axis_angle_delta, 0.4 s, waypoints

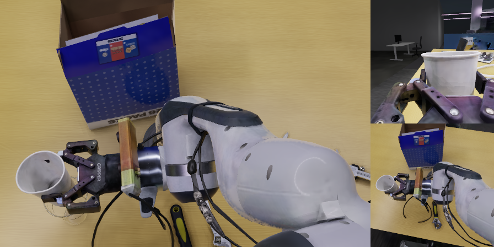R 423 423 196, -19 98 6, 98 20 -4, 75. Camera 90 139 1001, 50 3 -86, 6 -100 0

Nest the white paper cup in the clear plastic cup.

position: 0.1 -0.8 -4.8; rotation: 0.97 0.22 -0.01 4.7; gripper: 7.5
